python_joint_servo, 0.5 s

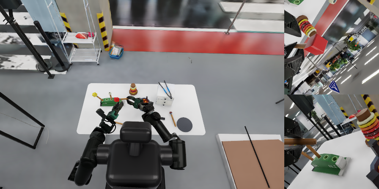R joints -21 -14 34 -106 -144 -16 -42, 536 93 202, 57 72 -40, -69 16 -70, 14. L joints 20 23 -2 -133 67 16 13, 475 146 240, 93 -34 -12, -16 -69 71, 43. Camera -169 -22 1339, 55 -1 -83, 1 -100 2
right.servo_j([-0.364, -0.238, 0.601, -1.844, -2.515, -0.278, -0.739])
right.gripper.move(0.014)
left.servo_j([0.354, 0.396, -0.044, -2.316, 1.168, 0.278, 0.223])
left.gripper.move(0.043)

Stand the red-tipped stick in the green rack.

right.gripper.move(0.000)
left.servo_j([0.264, 0.377, -0.070, -2.245, 1.183, 0.298, 0.229])
left.gripper.move(0.042)
